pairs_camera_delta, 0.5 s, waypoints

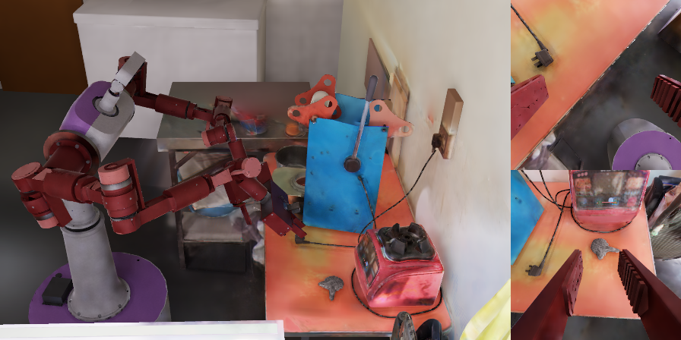R 136 178 1685, 66 60 45, 4 57 -82, 31. L 14 148 1875, 31 93 22, -74 38 -55, 92. Base. Camera 1332, 0 -83 -56

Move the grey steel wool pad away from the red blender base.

R: position x=+0 y=+0 z=+0 rotation rx=+0.0 ry=+0.0 rz=+0.1 grip=-1 | L: position x=+0 y=+0 z=+0 | base forward=+13 left=-22 turn_left=+0.3
